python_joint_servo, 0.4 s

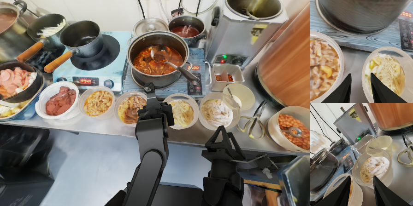R joints 7 -10 20 -111 -17 -40 8, 409 -135 156, 95 -25 -19, -32 -77 -55, 37. L joints 15 10 -18 94 -4 29 -67, 493 68 114, 68 -3 -73, 16 -97 18, 31. Camera 303 49 552, 43 7 -90, 9 -100 -4
right.servo_j([0.127, -0.169, 0.346, -1.945, -0.295, -0.705, 0.146])
right.gripper.move(0.037)
left.servo_j([0.267, 0.174, -0.316, 1.633, -0.078, 0.511, -1.165])
left.gripper.move(0.031)

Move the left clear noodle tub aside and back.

right.servo_j([0.107, -0.136, 0.417, -1.933, -0.368, -0.784, 0.085])
right.gripper.move(0.036)
left.servo_j([0.305, 0.134, -0.390, 1.590, -0.027, 0.596, -1.172])
left.gripper.move(0.030)
